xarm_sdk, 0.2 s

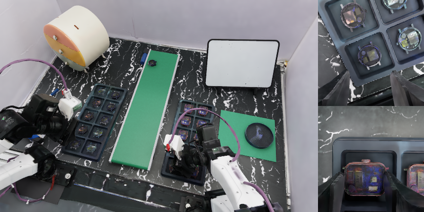R 125 -146 37, -1 76 -65, 100 0 -2, 44. L 126 249 100, 53 -21 -82, -38 -92 0, 45. Camera -192 -159 888, 54 13 -83, 23 -97 0
right.set_servo_cartesian([124.7, -146.1, 36.7, -178.3, -49.1, 88.6])
right.set_gripper_position(417)
left.set_servo_cartesian([126.0, 249.3, 99.8, -179.8, -34.6, -22.5])
left.set_gripper_position(426)

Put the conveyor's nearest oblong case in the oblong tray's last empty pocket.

right.set_servo_cartesian([125.8, -145.7, 31.4, -179.4, -49.2, 88.9])
right.set_gripper_position(219)
left.set_servo_cartesian([126.0, 249.2, 99.8, -179.8, -34.5, -22.5])
left.set_gripper_position(422)
